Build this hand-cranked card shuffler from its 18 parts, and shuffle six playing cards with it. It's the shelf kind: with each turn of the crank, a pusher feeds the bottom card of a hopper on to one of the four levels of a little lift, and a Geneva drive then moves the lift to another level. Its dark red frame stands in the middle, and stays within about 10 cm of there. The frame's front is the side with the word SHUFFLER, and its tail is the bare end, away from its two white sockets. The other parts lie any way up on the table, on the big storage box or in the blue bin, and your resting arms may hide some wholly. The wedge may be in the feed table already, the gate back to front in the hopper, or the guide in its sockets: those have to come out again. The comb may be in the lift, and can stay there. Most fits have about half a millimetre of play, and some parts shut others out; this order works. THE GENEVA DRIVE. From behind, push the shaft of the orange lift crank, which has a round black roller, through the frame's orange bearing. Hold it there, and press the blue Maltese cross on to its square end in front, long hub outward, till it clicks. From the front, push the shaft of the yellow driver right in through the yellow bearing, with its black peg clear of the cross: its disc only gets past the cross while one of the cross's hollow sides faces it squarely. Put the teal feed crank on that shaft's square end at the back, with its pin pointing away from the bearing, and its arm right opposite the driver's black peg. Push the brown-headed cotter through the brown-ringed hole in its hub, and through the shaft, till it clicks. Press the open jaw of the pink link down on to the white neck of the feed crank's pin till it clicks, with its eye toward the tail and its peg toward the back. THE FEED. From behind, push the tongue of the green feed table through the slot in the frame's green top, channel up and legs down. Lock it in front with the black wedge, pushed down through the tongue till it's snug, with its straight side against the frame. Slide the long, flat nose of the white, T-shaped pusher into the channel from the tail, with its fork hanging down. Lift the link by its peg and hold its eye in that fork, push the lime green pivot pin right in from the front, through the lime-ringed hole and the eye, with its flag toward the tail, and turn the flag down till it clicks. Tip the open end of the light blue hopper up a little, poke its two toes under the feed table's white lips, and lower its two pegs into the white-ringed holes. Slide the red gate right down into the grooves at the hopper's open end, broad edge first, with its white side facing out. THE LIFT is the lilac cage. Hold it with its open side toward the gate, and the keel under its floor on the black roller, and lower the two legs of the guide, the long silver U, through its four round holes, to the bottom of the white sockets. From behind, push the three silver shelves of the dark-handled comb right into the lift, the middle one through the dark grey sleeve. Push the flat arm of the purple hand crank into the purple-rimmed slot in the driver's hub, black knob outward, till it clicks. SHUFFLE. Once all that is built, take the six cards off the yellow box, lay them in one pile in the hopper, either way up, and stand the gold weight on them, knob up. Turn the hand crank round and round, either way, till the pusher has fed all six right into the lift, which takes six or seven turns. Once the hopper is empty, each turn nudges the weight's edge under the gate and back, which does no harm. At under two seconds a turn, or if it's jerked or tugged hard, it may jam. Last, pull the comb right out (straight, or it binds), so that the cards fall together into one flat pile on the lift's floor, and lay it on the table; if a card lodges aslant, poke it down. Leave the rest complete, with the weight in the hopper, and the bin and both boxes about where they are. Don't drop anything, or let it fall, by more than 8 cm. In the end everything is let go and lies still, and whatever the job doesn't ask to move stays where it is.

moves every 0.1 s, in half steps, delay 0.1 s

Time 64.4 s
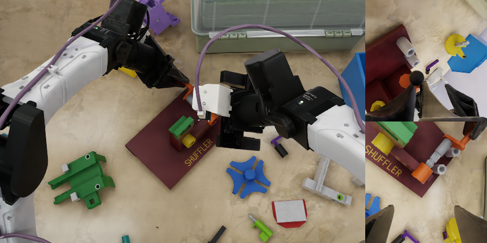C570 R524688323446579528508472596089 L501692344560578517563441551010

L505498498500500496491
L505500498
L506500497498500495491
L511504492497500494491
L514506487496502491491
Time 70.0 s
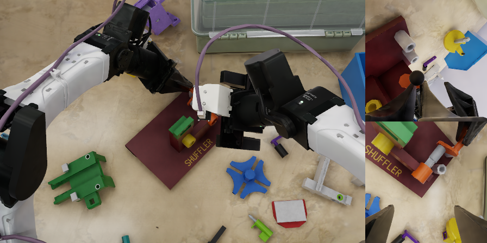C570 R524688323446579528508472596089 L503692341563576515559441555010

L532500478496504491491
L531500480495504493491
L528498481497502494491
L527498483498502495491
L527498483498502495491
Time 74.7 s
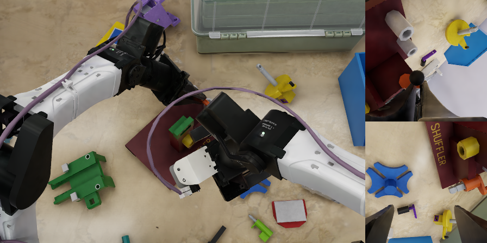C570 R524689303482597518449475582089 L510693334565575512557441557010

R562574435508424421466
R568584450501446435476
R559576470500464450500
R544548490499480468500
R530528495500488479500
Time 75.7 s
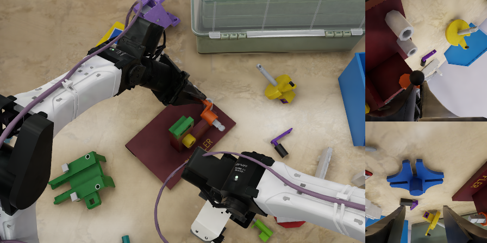C570 R530700293509597522417495555056 L510693334565575512557441557010

R515510492497496489500
R510506494499496493500
R507502495
R505500496
R504498497
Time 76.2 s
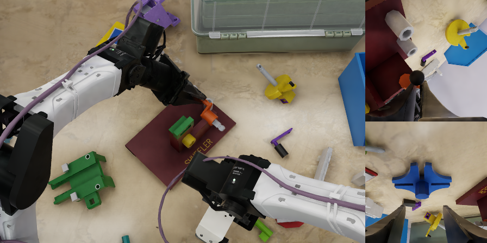C570 R532702293513597522415499553056 L510693334565575512557441557010

hold
hold
hold
hold
hold
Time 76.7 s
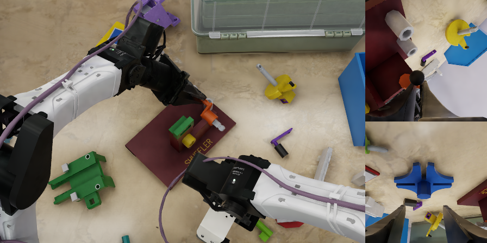C570 R533702292514597521415500553056 L510693334565575512557441557010

hold
R496506503501502503500
R495514504504504502500
R496522507
R495528509
R497530510
R494526511503504504500
R495522513503504504500
R497522514
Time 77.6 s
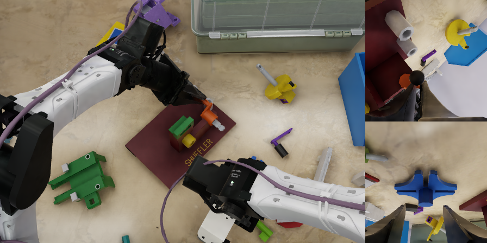C570 R533706292515597521415501553056 L510693334565575512557441557010

R501524514501502503500
R502520510
R501514512
R499510511
R499508511
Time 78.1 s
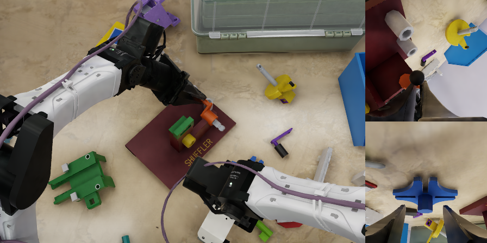C570 R533708292515597522415501552056 L510693334565575512557441557010

R500508509
R500508509
R500508509
R500506504
hold
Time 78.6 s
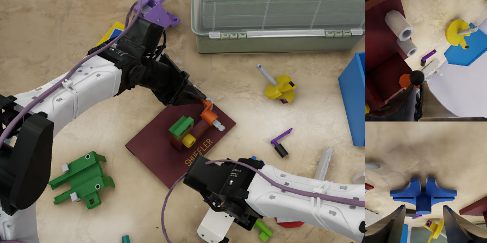C570 R533709294514597522415500553056 L510693334565575512557441557010

hold
hold
hold
R498500499500500500460
R498500499500500500460
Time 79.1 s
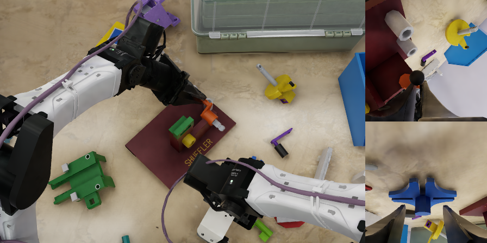C570 R533710294514597522415500553050 L510693334565575512557441557010

R498500499500500500460
R500500500500500500478
R500500500500500500479
R498500499500500500479
R500478500
R500454500
R500456500
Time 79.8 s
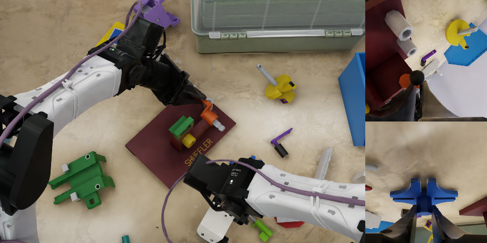C570 R533710294514597522415501553022 L510693334565575512557441557010

R496456503
R490464506503500506490
R493470505503500506490
R490472506503500506490
R489472508503500506490
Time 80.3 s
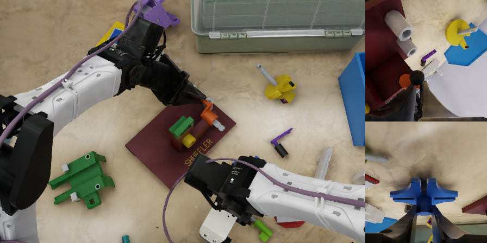C570 R535707293516596521415503553022 L510693334565575512557441557010

R487476507503500506490
R490484506
R497494501
hold
hold
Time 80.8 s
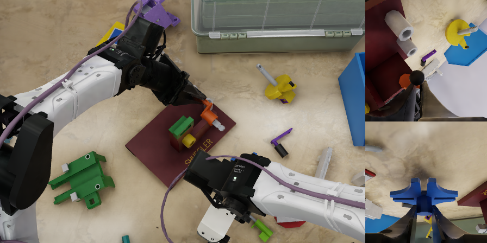C570 R533704294514597522415500553022 L510693334565575512557441557010

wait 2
R497490501499502502490
R497478501500506504490
R491456504499530527490
R489440508501556548490
R483440518502578569490
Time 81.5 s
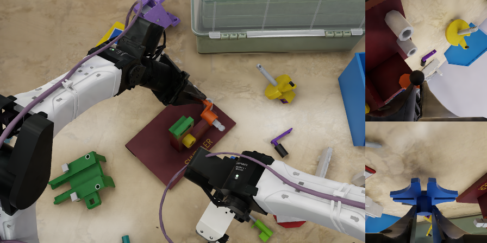C570 R532700294509597521418495557022 L510693334565575512557441557010

R475450525502590581490
R468468530500590586490
R461480536497590591490
R462490537493586594490
R465496536489584596490
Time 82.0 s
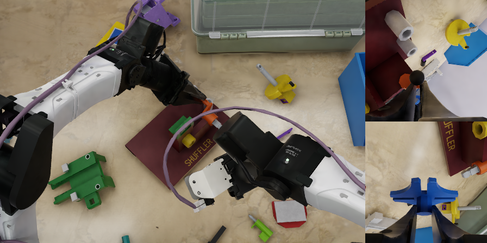C570 R532689300477593528465465587022 L510693334565575512557441557010

R461494538489580601490
R457488543489576605490
R458480545489570610490
R458472548491564615490
R462468546492556618490
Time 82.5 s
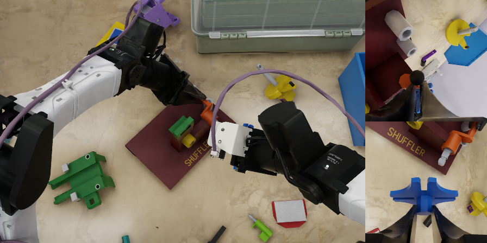C570 R533689306449575542530470591022 L510693334565575512557441557010

R465462540493550619490
R476458532499540617490
R483452527504534616490
R486476513503526597490
R484496500499518579490
